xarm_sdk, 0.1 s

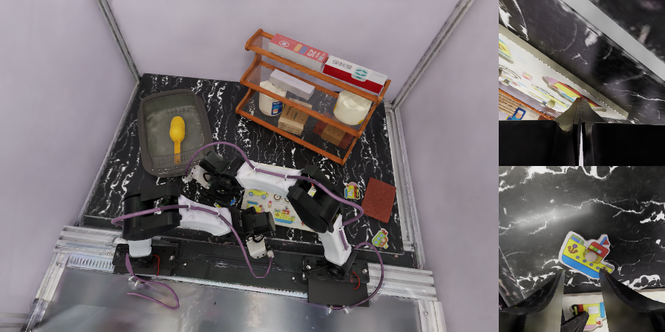R 206 75 45, 5 38 -92, 98 -20 -3, 35. L 174 -29 15, 43 -26 -87, -36 83 -42, 0. Camera -165 -34 975, 48 3 -88, 6 -100 1
right.set_servo_cartesian([206.0, 75.2, 45.1, -178.2, -22.4, 77.9])
right.set_gripper_position(346)
left.set_servo_cartesian([174.5, -28.5, 14.6, -153.9, 15.3, -149.3])
left.set_gripper_position(0)

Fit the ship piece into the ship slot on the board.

right.set_servo_cartesian([212.7, 76.4, 42.4, -180.4, -21.9, 78.2])
right.set_gripper_position(351)
left.set_servo_cartesian([162.1, -12.0, -6.9, -158.6, 12.8, -150.3])
